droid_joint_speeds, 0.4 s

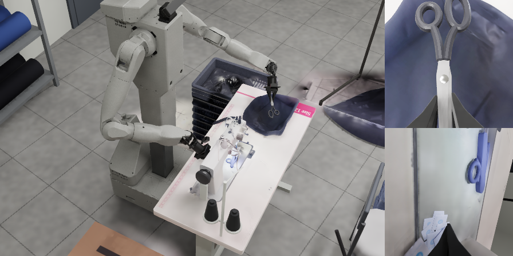R joints 7 -38 38 100 52 -27 17, 467 -174 29, 75 14 -65, 64 8 76, 0. L joints 15 44 -20 -62 8 1 62, 601 413 82, 33 -63 -71, -89 -46 -1, 14. Torso joints -170. Base. Camera 1236 -1838 2166, -33 61 -72, 88 48 0

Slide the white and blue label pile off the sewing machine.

[-0.01, 0.09, 0.02, -0.16, 0.01, 0.05, -0.12, 1.00, 0.05, -0.14, -0.08, 0.28, -0.08, -0.19, -0.05, 1.00, 0.000, 0.000, 0.000, 0.000]
